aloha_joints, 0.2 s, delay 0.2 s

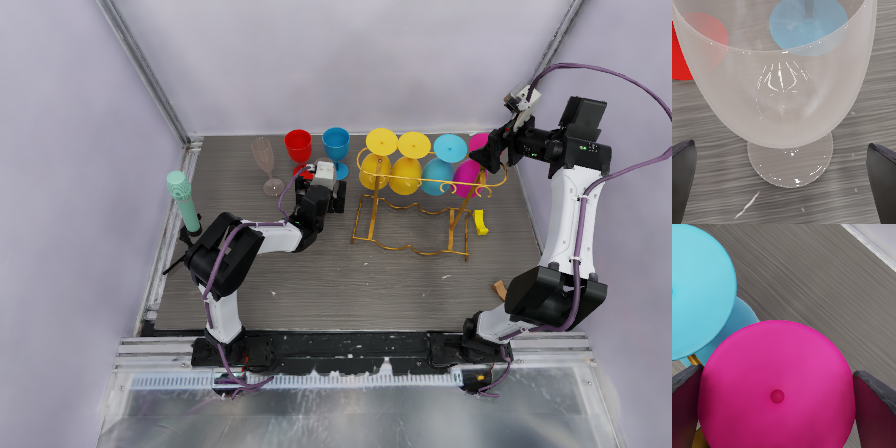R joints -20 87 97 -51 -53 -40, 386 -314 353, 70 60 -39, 68 -73 10, 75. L joints -37 108 53 34 -28 -7, 437 70 104, 94 -12 -32, -14 -99 -5, 86. Camera -162 11 973, 49 2 -87, -1 -100 -3
[-0.646, 1.880, 0.929, 0.596, -0.490, -0.123, 0.99, -0.350, 1.511, 1.697, -0.883, -0.923, -0.694, 0.87]

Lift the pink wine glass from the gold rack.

[-0.687, 1.621, 0.939, 0.370, -0.545, -0.207, 0.99, -0.322, 1.635, 1.874, -0.887, -0.895, -0.635, 0.71]
